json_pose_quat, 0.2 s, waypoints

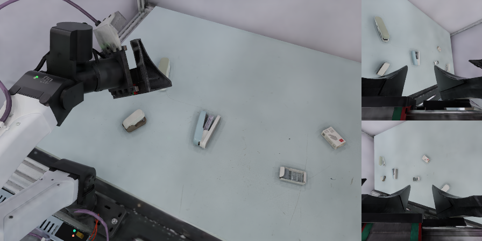R 288 -261 256, 70 33 -64, 8 -92 -38, 63. L 252 246 210, 83 -37 -41, -4 -78 62, 76. Camera -120 -2 704, 52 25 -82, 44 -90 0
{"right": {"position": [0.288, -0.261, 0.256], "rotation": [0.197, -0.904, 0.036, -0.379], "gripper": 0.063}, "left": {"position": [0.252, 0.246, 0.210], "rotation": [0.298, 0.828, 0.141, 0.453], "gripper": 0.076}}

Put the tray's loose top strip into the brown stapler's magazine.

{"right": {"position": [0.288, -0.242, 0.222], "rotation": [0.156, -0.934, 0.026, -0.320], "gripper": 0.055}, "left": {"position": [0.252, 0.249, 0.209], "rotation": [0.273, 0.865, 0.075, 0.414], "gripper": 0.075}}
